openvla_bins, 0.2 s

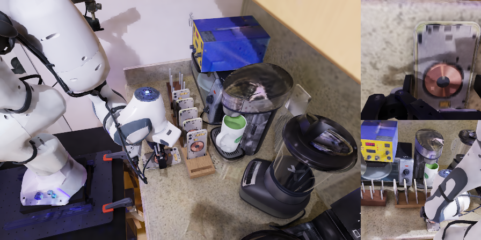R -77 149 859, 4 65 75, -26 -72 64, 81. Camera 749, 0 -66 -75

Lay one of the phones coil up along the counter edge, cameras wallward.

128 128 126 128 127 128 255
